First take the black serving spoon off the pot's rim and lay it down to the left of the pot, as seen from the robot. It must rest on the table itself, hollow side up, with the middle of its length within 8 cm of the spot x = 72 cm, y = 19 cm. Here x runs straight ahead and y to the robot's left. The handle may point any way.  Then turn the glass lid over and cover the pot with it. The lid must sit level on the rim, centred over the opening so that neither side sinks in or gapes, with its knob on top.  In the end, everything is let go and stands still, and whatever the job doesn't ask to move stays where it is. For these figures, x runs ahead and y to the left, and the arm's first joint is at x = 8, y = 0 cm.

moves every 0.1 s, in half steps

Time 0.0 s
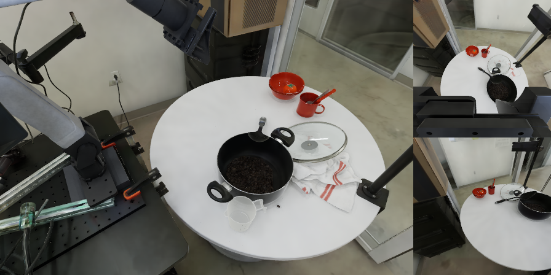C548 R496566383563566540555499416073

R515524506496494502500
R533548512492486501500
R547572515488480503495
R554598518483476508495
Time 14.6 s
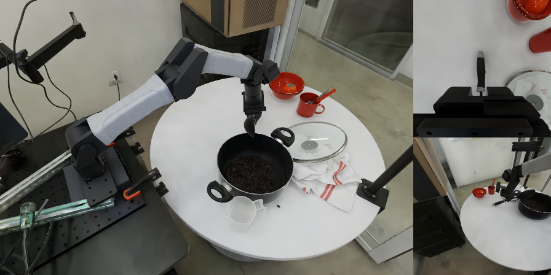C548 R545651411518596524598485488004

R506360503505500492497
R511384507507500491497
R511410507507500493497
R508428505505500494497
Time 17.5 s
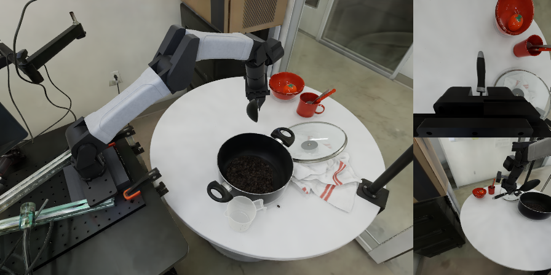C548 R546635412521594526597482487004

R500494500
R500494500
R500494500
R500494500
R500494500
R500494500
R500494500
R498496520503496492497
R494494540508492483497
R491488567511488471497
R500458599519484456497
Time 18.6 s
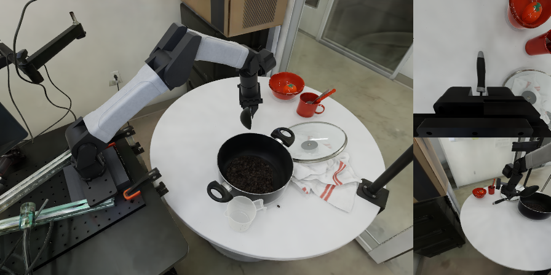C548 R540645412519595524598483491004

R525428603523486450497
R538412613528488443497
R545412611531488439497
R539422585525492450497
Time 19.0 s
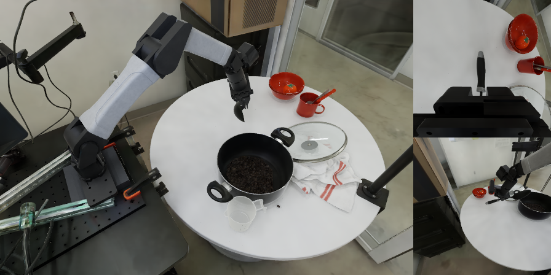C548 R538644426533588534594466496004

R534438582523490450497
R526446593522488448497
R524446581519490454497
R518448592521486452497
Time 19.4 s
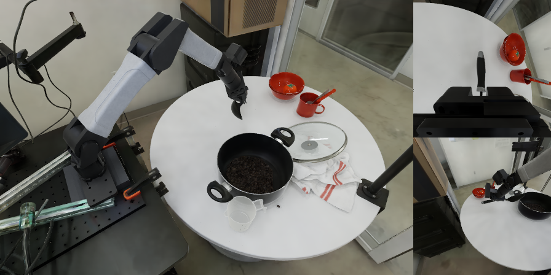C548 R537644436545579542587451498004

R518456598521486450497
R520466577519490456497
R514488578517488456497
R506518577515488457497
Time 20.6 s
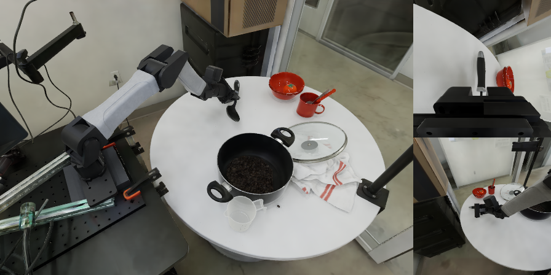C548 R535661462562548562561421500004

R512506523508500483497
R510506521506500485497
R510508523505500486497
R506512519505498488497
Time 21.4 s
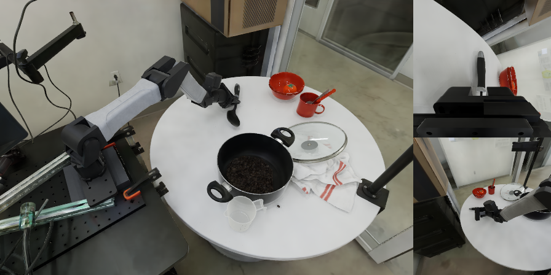C548 R536668464564544563558418498004

R502504516503500490497
R503506514503498492497
R501506512501498492497
R499506510501498494497
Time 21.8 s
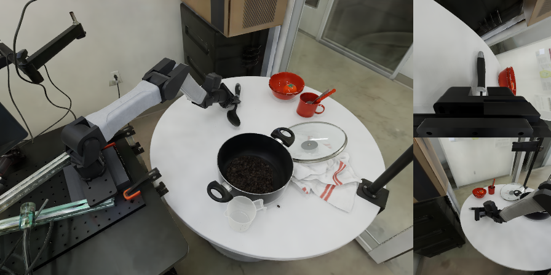C548 R537668464565542563556417498004

R497506510
R497506510
R497506510
R497506510
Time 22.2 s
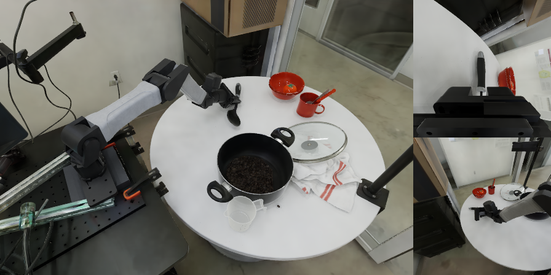C548 R537668465566542563555417497004

R495506508
R493506505
R494506503
R496506504
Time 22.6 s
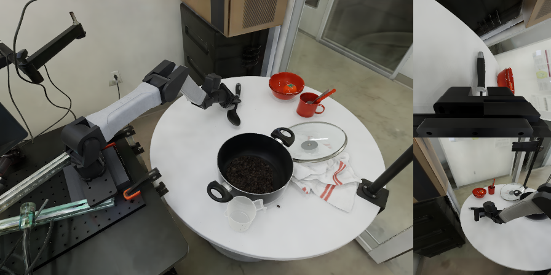C548 R537668465567540563553416497004

R496506502
R496506502
R496506500
R496506500
R496506500
R496506500
R496506500
R496506500
R496506500
R498506500
R498506500
R498506500
R498502500500500502517
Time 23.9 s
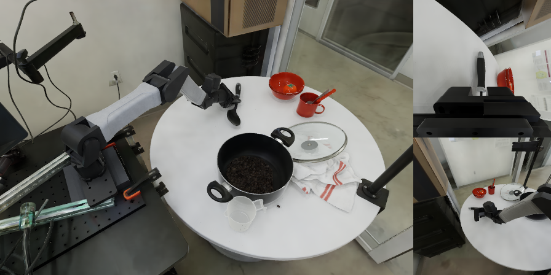C548 R537668465567540563553415497004

R500500498500500502517
R491492489500500502516
R482486480
R469478467
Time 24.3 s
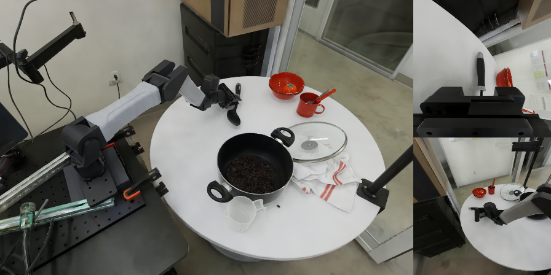C548 R535667464567538564552415496020

R462468460495500506500
R464452456
R468438456
R486406460
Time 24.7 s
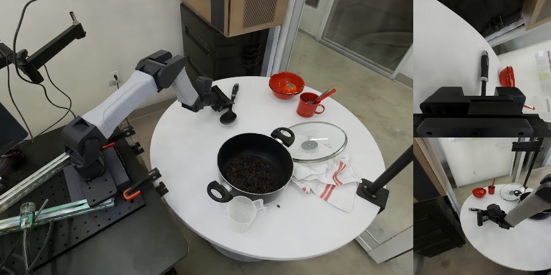C548 R526666457564544563556417501021

R501376468506504499500
R528348467518510504500
R540358484522510500500
R550348479530514505500
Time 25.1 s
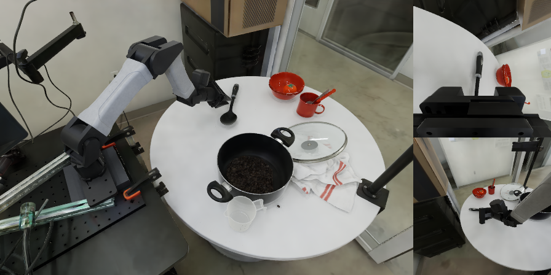C548 R524656453563545563559419498021

R561360456533520516500
R564370430535524526500
R568370425539528530506
R566370427541528530506
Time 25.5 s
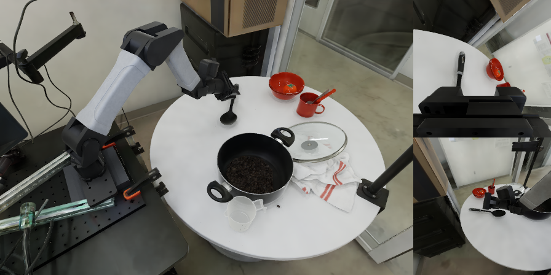C548 R532642445565543562567429479024

R558380428541526532506
R550390427539524534500
R547406420539522534500
R545418416537522534500
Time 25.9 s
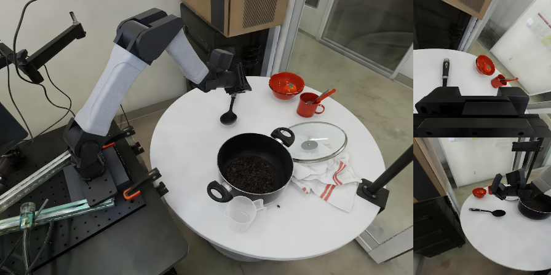C548 R540631435566542562573446458027

R531436433528516525500
R529442433527516527500
R532442429529516527500
R524442440526514521500
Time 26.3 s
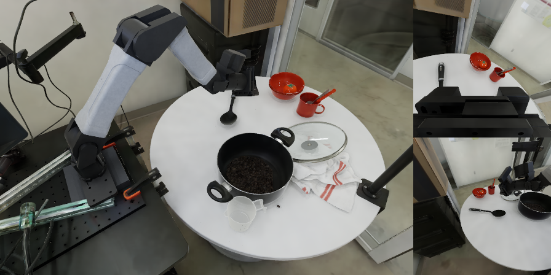C548 R545629426565544562576464445027

R534438429528516521505
R541440420530520523505
R533442433526516519500
R538442426526518519500
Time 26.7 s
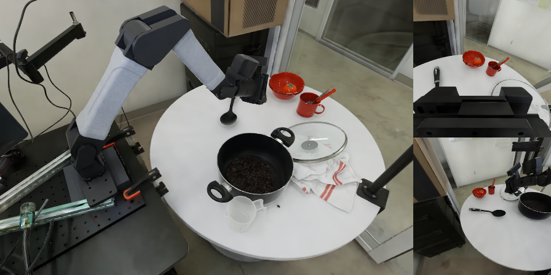C548 R550629416565546560574480435031

R542438424530518519500
R537432440527514515500
R547428433531516515500
R554422429533518516500
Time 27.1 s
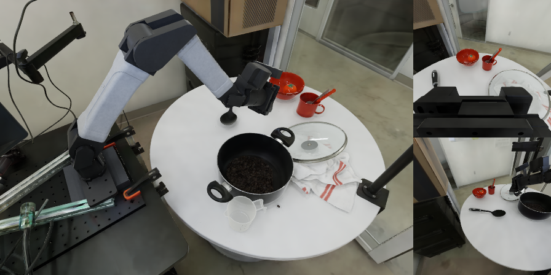C548 R554630407564548560569498428031

R548420443529514511500
R549428433529516513500
R548440427530518517500
R539446440525514515500
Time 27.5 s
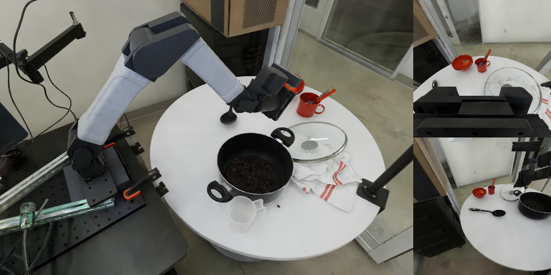C548 R561626398565545561562514423031

R544452430526516519500
R542464424528518523500
R533474435524514521500
R534488425525516527500
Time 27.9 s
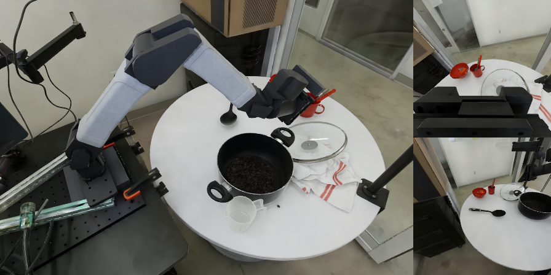C548 R568620389567542561554528421031

R533498419527518531500
R525500432523514529500
R528494425523516529505
R531490419527518529505
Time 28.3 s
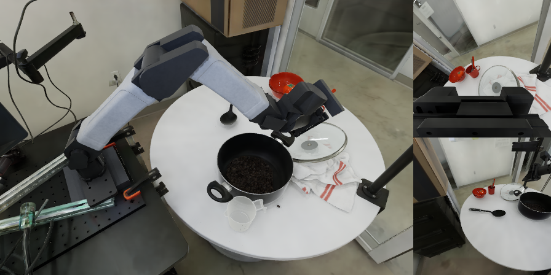C548 R573622380566544561543544422034

R527488432524514525500
R528490423525516527500
R531492417527518531500
R525492432523514527500
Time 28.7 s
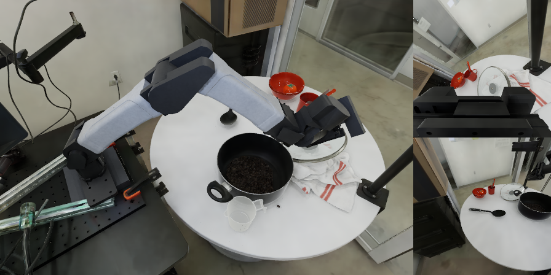C548 R579621371566543561532558425035

R524506426523516527500
R524520422525516529500
R521522432523514527500
R512546441518512524500
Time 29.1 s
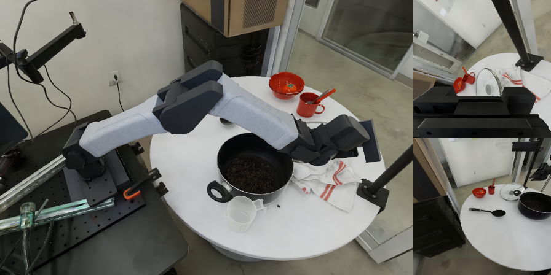C548 R584625362566544562520569430035

R503562454512510519500
R501560468509506511500
R500560480505504507500
R504546482
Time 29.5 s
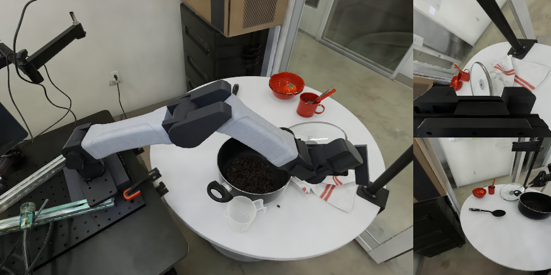C548 R582639360562548562510574433035

R514528481501504494500
R522510482499504488500
R526492483499504486500
R526486487500504484500
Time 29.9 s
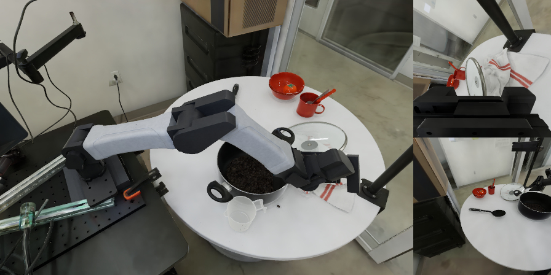C548 R581646360561549562508574434035

R523484488499504486500
R521488490499504486500
R519494490499504490500
R515498494499504490500
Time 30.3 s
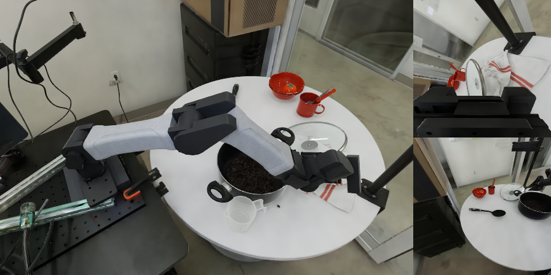C548 R582647360563547562510575434035

R512502497497504492500
R514498497497504492500
R515494494497504492500
R513494487497506494500
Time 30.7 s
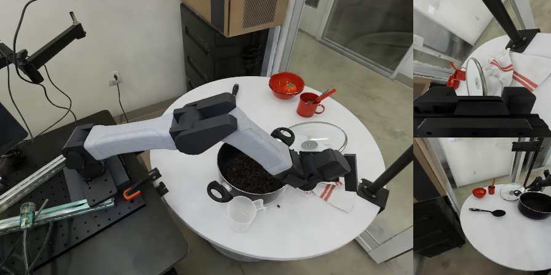C548 R582648363562546563511575434035

R514492483497506494500
R516490482497506492500
R516490480497506492500
R514492481497506494500
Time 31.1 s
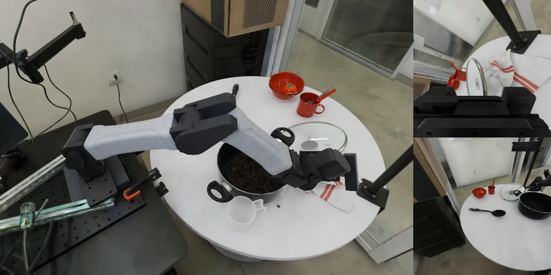C548 R582648363563545563512574434035

R510494485496506496500
R505496490
R503498492
R499498494
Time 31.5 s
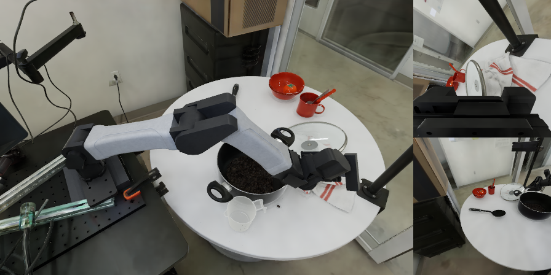C548 R583648362565545561512573433035

R498496496
R498496498
R500492498
R502490498
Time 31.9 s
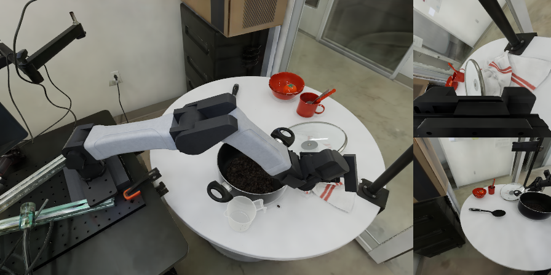C548 R583649362565546561511573433035

R502490498
R504488498
R504488498
R512494501502500496500
R519498506503500492500
R525502513503500490500
R531508515503500488500
R524524521503500492500
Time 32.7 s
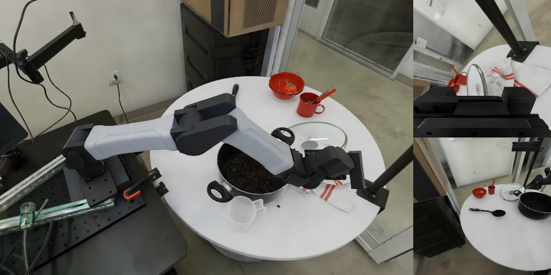C548 R587645362568541561516573433035

R516542524
R508550523
R507548527
R505546533502498504500
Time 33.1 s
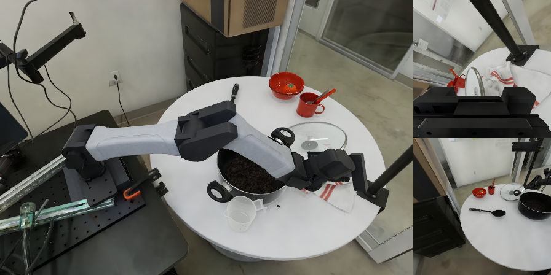C548 R590647362570539560517573433035

R502544536501498506500
R498548538503496508500
R494552536503498512500
R489552527503498512500
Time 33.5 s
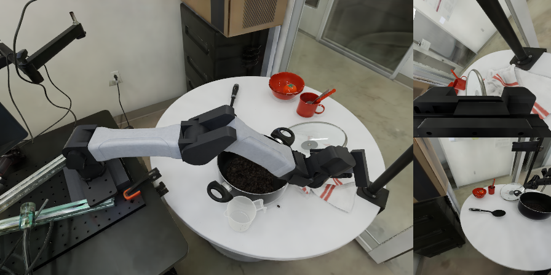C548 R593647365571537561519573434035

R487554527501498514496
R489554527501498514500
R489552525501498512500
R487554531501498514500
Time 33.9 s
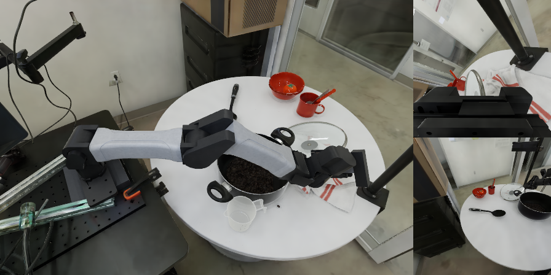C548 R594648366571537561519573434030

R484556533501498514500
R485554529501498514500
R481552526501498514500
R480550520501498514500
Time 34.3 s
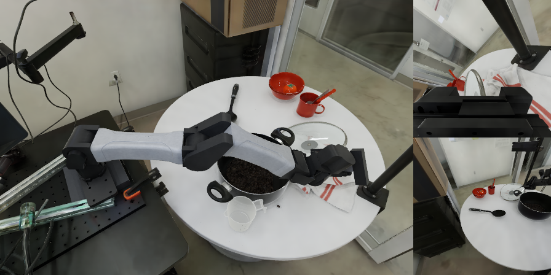C548 R595649367570537560519572434030

R480546518501498512500
R482544518501498512500
R482544518501498512500
R482542516501498512500
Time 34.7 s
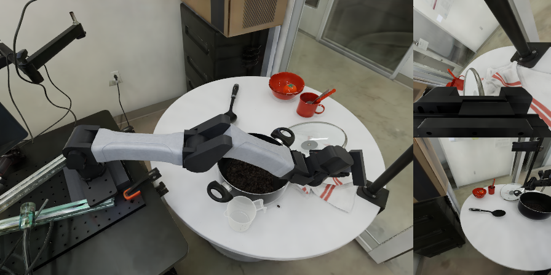C548 R594652368569539561517573434030

R485530512501498510500
R491512507
R500500500
hold
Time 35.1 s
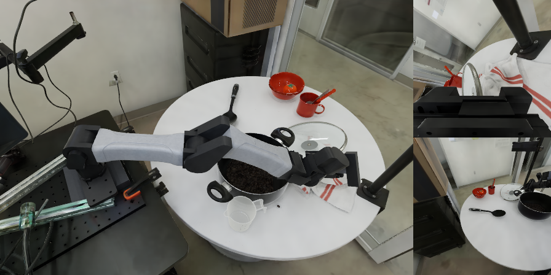C548 R592655370567541561515574434030

R502496498
R502498498
R502498498
hold
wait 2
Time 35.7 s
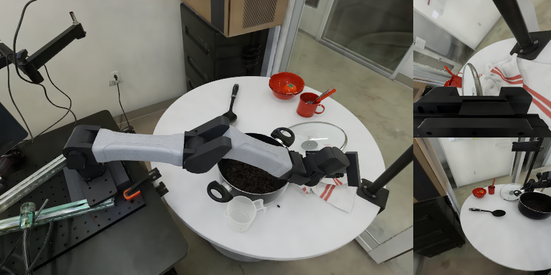C548 R592655370567541561515574434030

R500500502
R499500506
R499502510500500498495
R499504514500500498495
R499504512
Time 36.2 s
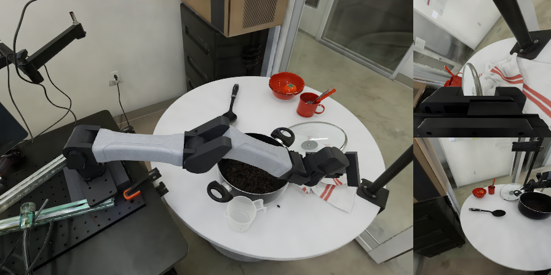C548 R592656370567541561514574434023

R499500510
R501500508500500498495
R502500504500500498495
R504496502
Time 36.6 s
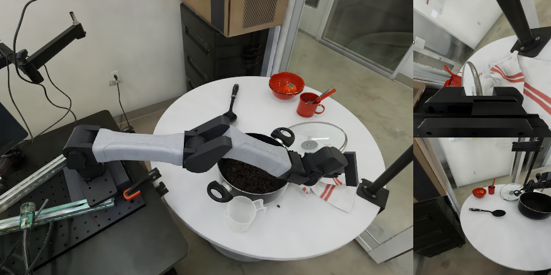C548 R592656371567542562514574434018

R504496502
R504496502500500496482
R504496502500500496482
R504496502500500496488
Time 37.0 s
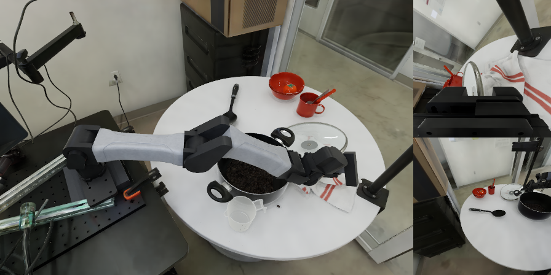C548 R592656371567542561514574435013

R504496502498500496488
R504496502498500496488
R504496500
R504496500
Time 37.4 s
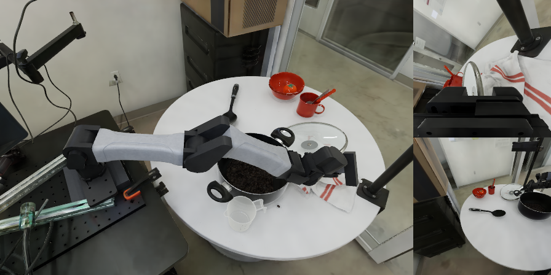C548 R592656371567541561514574435013

R502496500
R502496500
hold
hold
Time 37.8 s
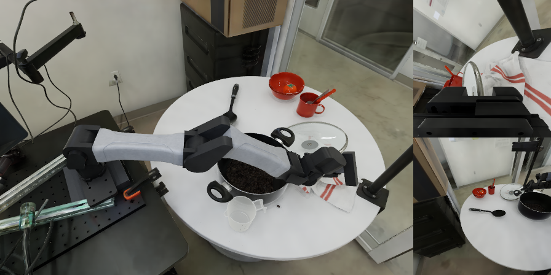C548 R592657372568540562516574435013

R498496500
R498496500
R498496500
R498496500
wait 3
